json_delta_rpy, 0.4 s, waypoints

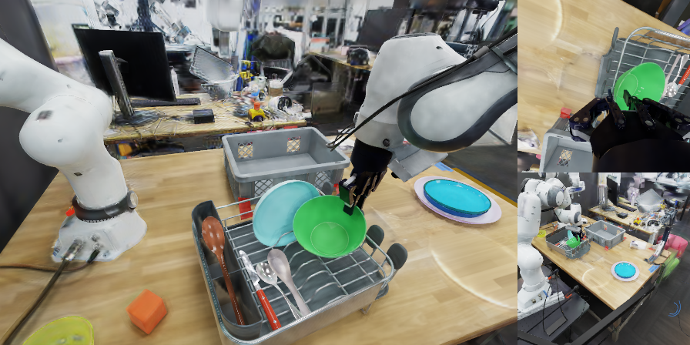R 542 243 167, 0 3 -100, -34 94 3, 31. Camera 186 576 545, 80 -23 -56, -27 -96 2

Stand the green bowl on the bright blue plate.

{"arm": {"position": {"x": 6.2, "y": 3.2, "z": -4.8}, "rotation": {"roll": 0.3, "pitch": -1.4, "yaw": -0.3}, "grip": 0.31}}
